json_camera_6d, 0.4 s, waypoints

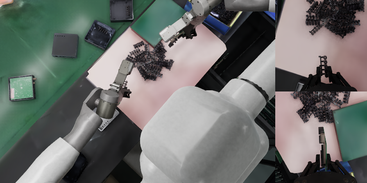R 180 -232 1047, -12 16 98, -57 -82 6, 14. L -60 -14 1072, 15 -22 96, 93 36 -7, 16. Camera 1154, 0 -16 -99
{"right": {"position": [0.180, -0.232, 1.047], "rotation": [-0.809, 0.554, -0.196, -0.574, -0.816, 0.064], "gripper": 0.014}, "left": {"position": [-0.060, -0.014, 1.072], "rotation": [0.331, -0.907, -0.260, 0.931, 0.359, -0.065], "gripper": 0.016}}

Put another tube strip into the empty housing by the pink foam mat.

{"right": {"position": [0.180, -0.232, 1.047], "rotation": [-0.809, 0.554, -0.197, -0.575, -0.816, 0.066], "gripper": 0.000}, "left": {"position": [-0.100, 0.035, 1.064], "rotation": [0.417, -0.870, -0.264, 0.891, 0.449, -0.073], "gripper": 0.000}}
